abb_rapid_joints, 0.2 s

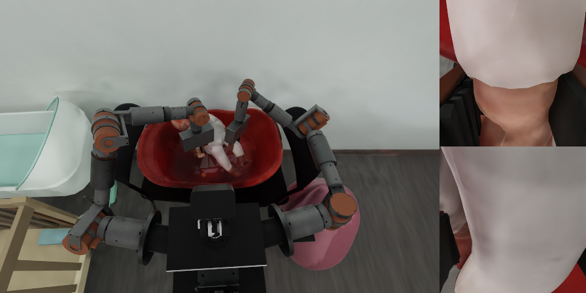R joints -9 78 36 -69 86 117 16, 403 -109 309, -24 11 -96, 77 -58 -26, 59. L joints -57 101 -147 80 11 77 -95, 348 65 344, -20 3 -98, 41 -91 -11, 26. Camera -140 -8 1303, 47 -3 -88, -6 -100 0
T_ROB_R: MoveAbsJ [-8.9,78.3,36.5,-69.4,85.5,116.5,15.9], vmax, fine, tool0;
T_ROB_R: g_MoveTo 59.4;
T_ROB_L: MoveAbsJ [-57.3,101.2,-146.5,80.2,10.8,77.0,-95.2], vmax, fine, tool0;
T_ROB_L: g_MoveTo 26.0;

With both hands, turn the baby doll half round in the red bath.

T_ROB_R: MoveAbsJ [-9.4,78.5,35.5,-67.9,84.4,116.2,11.3], vmax, fine, tool0;
T_ROB_R: g_MoveTo 19.7;
T_ROB_L: MoveAbsJ [-56.6,101.7,-146.0,81.1,10.3,74.7,-97.3], vmax, fine, tool0;
T_ROB_L: g_MoveTo 0.0;
